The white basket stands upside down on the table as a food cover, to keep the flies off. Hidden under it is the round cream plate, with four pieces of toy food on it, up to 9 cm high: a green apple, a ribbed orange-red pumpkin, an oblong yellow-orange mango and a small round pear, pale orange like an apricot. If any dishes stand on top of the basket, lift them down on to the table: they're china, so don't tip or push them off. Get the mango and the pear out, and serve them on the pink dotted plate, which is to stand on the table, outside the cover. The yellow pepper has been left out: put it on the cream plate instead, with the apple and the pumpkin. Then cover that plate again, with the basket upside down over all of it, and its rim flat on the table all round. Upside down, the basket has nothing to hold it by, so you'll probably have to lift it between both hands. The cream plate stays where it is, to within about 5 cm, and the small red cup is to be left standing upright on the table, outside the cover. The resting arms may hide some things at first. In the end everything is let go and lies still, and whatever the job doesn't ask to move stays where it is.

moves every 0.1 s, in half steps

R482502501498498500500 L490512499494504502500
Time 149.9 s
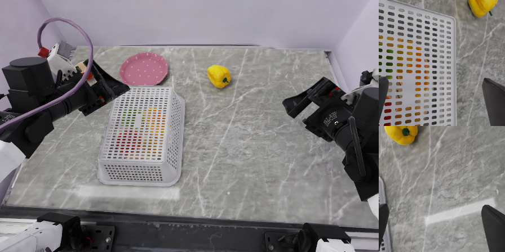C561 R568620326495544590582553478087 L449616339537545581580440496086

R466506504496496500500 L482522497488508507500
R432510508494492498500 L464546494475516513500
R409514513490492499500 L450560493467524520500
R387514516488492499500 L445560491463530522500
R375506523490494499500 L449562483463536522500
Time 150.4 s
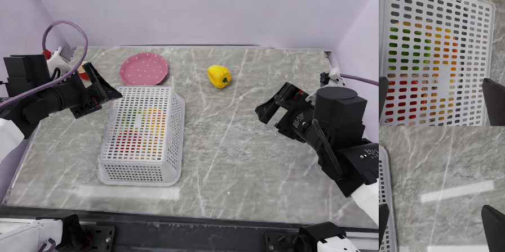C561 R550627326484553584585550485087 L439626340536562570585447503086

R369494529492496500500 L467550478469536516500
R366488535494498502500 L477538475477532511500
R364488538494498502500 L493516478488524507500
R360490538494498502500 L501500484496518502500
R356490536494496504500 L506490492500514500500
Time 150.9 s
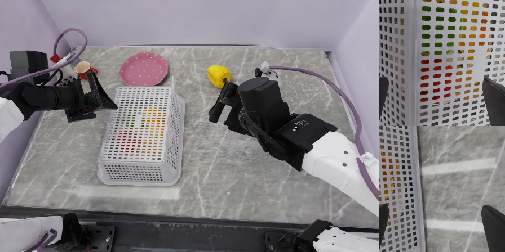C561 R520631329475561575588546491087 L434634337538574556589453501086

R354490534494496504500 L506486498502510498500
R356494532492494502500 L504484500504508498500
R355496530490494503500 L504486502504508498500
R371498527490494503500 L504490502502506498500
R387498522492494500500 L502492502
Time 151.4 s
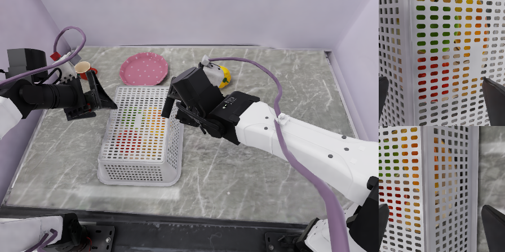C561 R490634334468567567589546497087 L435632337541573555588453497086

R421496516494498500500
R441492511496498500500
R470488508
R486486507
R494486506
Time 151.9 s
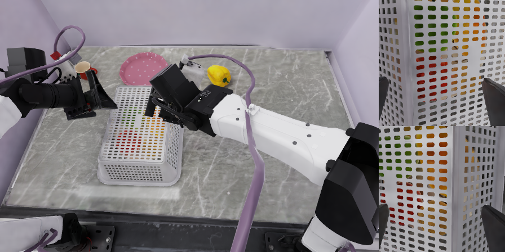C561 R481635335467569564589545498087 L435632337541573555588453496086

R494484506
R494484506
R494484506
R496492504
hold
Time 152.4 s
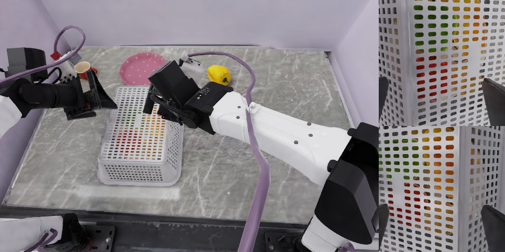C561 R480633336467568565589546497087 L435632337541573555588453496086

hold
hold
hold
hold
hold
R500512502 L502516500
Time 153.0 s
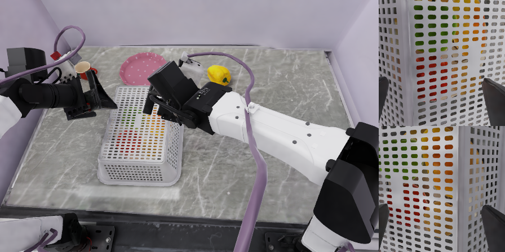C561 R480634336467569565589546497087 L435632337541573555588453496086

R496528502 L504530502
R492552504 L506556502
R486576505 L508578502
R482584503 L516580503
R476578503 L521570509
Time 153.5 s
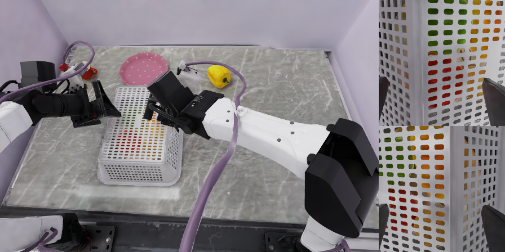C561 R479643336468570564590544496087 L435643336542574553588452498086

R470552504 L529546512508498502500
R468532504502500506500 L533530512508498502500
R462506502505498512500 L536514506506500496500
R454486501505496520500 L536504502504504492500
R434454498508490532500 L546496493501508484500
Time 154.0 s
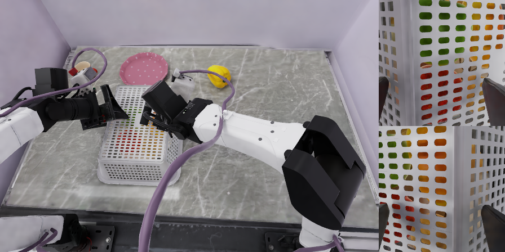C561 R475648336469570564590544496087 L439646337542573554588452497086

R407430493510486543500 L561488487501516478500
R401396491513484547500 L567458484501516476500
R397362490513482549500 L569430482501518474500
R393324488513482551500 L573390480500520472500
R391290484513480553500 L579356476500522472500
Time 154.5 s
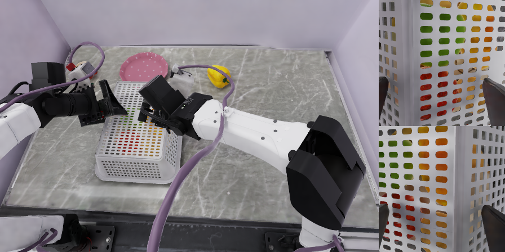C561 R473641337467568566589546496087 L440640339542571556587451496087

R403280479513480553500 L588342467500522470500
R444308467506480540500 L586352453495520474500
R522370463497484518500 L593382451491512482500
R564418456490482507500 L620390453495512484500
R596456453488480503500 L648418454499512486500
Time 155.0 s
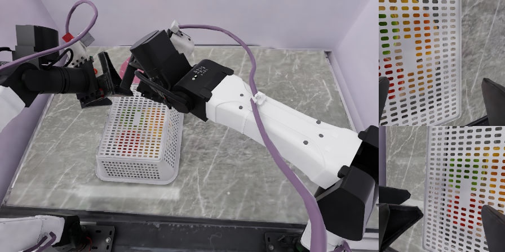C561 R472609339456555571579561501086 L453617337551568553583446490085

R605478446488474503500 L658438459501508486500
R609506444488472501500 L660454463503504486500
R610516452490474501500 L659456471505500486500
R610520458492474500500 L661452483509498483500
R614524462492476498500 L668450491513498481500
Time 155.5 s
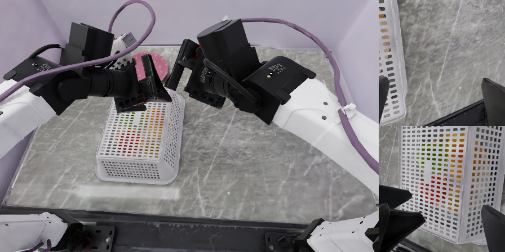C561 R498606333454559566580561501086 L479615329552570549583446490085

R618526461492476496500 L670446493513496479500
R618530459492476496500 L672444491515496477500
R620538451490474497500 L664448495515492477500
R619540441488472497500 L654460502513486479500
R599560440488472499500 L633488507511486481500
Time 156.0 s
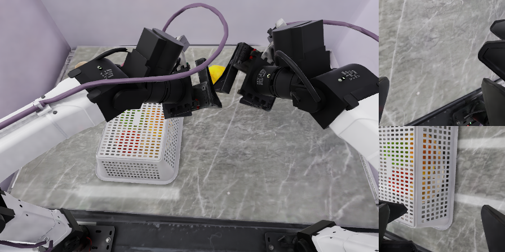C561 R525609331455562565581559500086 L509613323557567547580442486085

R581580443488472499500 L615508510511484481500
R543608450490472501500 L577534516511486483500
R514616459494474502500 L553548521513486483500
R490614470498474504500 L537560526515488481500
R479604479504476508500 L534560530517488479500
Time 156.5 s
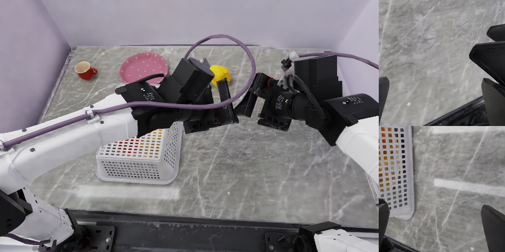C561 R537630326456569558583555497086 L518628320556569545581442489085

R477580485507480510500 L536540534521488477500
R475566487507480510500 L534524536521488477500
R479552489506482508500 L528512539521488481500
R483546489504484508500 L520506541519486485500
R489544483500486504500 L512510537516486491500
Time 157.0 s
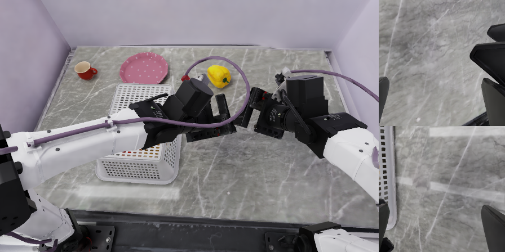C561 R537641327457567560584555499086 L519639321556568547581442489085

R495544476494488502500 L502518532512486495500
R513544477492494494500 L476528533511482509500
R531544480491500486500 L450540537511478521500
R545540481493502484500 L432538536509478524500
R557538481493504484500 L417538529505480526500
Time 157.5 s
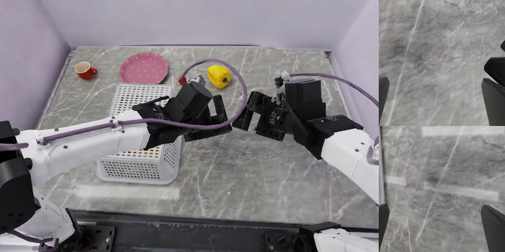C561 R540644327460570560586551498086 L515644325549570552584446493085

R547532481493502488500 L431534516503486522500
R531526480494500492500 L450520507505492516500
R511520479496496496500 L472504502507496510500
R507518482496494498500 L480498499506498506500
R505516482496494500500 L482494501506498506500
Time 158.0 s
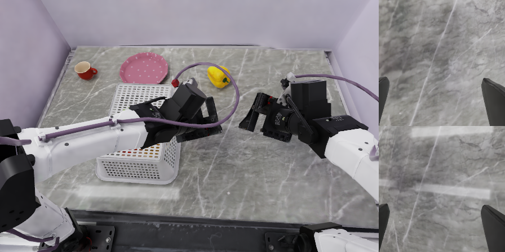C561 R545646327465572559588547495086 L510648326543574552587451497085

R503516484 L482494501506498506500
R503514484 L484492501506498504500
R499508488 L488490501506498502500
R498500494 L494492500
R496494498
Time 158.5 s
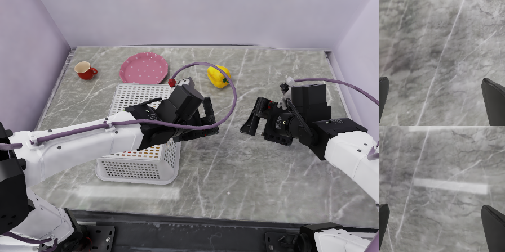C561 R546649325464574557588546495086 L507647326541573555588453496085

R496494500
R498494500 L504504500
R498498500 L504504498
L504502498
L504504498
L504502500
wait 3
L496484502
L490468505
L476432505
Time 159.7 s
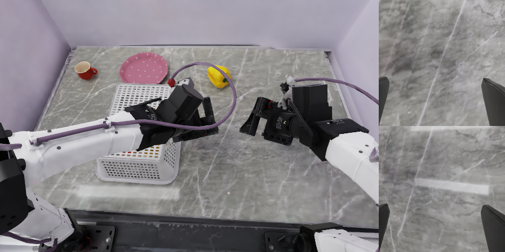C561 R545648325463573557588547496086 L506647326540573555589454497085

L464398506
R482496505502502500500 L439366513500502498500
R462490508504504500500 L417354515
R425480516506506498500 L381392513498506502500
R395470526510508497500 L358434508494508506500
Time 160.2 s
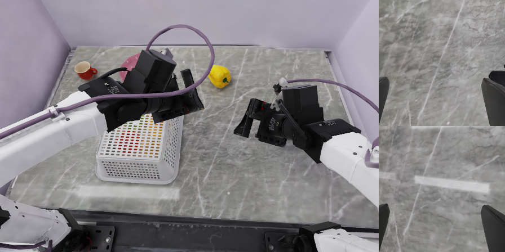C561 R539648323463574556589546498086 L493625332540570559588452498085

R368456543514512499500 L342480505492510508500
R353444560518518499500 L340506501490514507500
R344436571522524501500 L342524497488516507500
R342434571522526501500 L348522498490518505500
R344436569522528501500 L358518500494520502500
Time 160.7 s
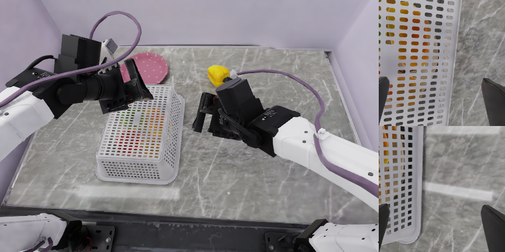C561 R508642328464571560590545501086 L458625339534573559590456503085

R347438566522528501500 L364518499496522500500
R365448558518528499500 L386528496496524498500
R384458546514526497500 L406536495496524496500
R422472536510522495500 L443540491496524496500
R448480529508520494500 L467542490494522494500
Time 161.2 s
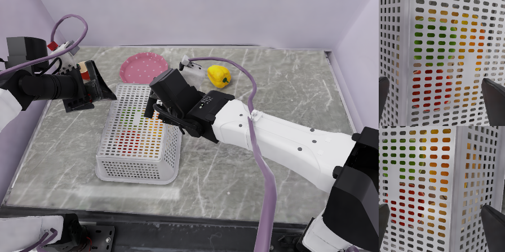C561 R480633335467565569589546499086 L434629341534573559591458500085

R481490523506516494500 L493530488494518494500
R495494518504514494500 L505516490496516492500
R503496512504510494500 L512508493498512492500
R503496510504508496500 L512506493496510492500
R499494512504506496500 L510508493496508492500
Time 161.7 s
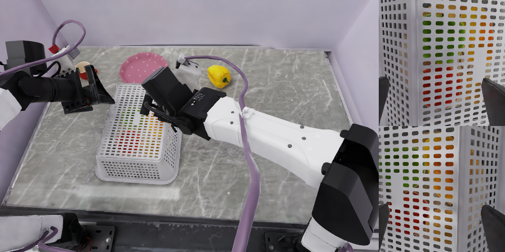C561 R479633336471565570589545496086 L433631341537574557591458495085

R499494512504506498500 L510508493496506492500
R499494510504506498500 L508506494496504492500
R500498506 L506504494496502494500
L504504496
L502504496
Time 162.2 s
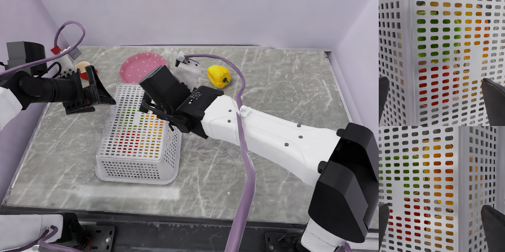C561 R479632338474564572590544494086 L434632341541573555589455494085

L502502496
hold
hold
hold
hold
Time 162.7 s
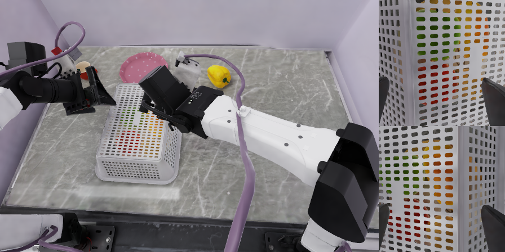C561 R479633338474564573590543494086 L434632340541573554589454494085

hold
R496514498 L502514500
R492526498 L504528500
R488552499 L508550500
R486572501 L511558509
R480580501 L517552517508500504500
